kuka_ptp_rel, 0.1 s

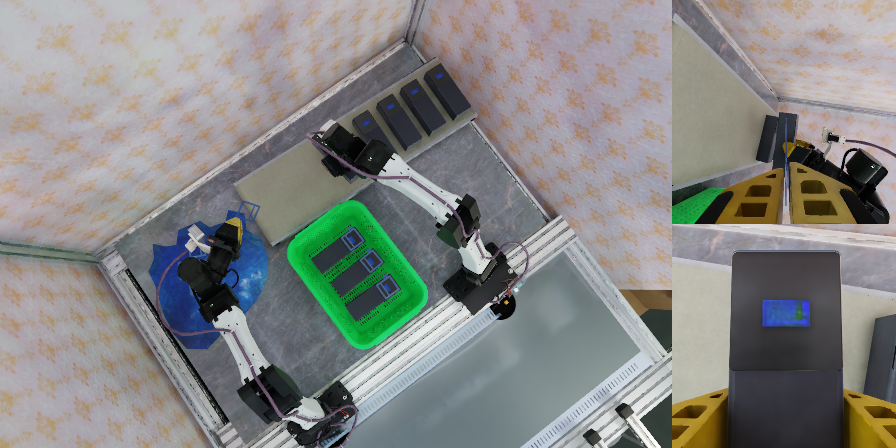R joints 13 122 119 -61 5 10, 502 -205 166, 43 1 -90, 2 -100 0, 55. L joints -2 117 88 6 53 -75, 529 120 215, 47 -85 -24, 18 -18 97, 1. Camera 241 35 1424, 10 -9 -99, -66 -75 0

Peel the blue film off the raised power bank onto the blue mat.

R: PTP_REL {A1 -0.32, A2 -0.08, A3 -0.55, A4 0.30, A5 0.12, A6 0.23}
R: GRIP(13.3)
L: PTP_REL {A1 0.65, A2 -0.41, A3 -0.59, A4 -0.80, A5 -0.58, A6 0.58}
L: GRIP(0.0)
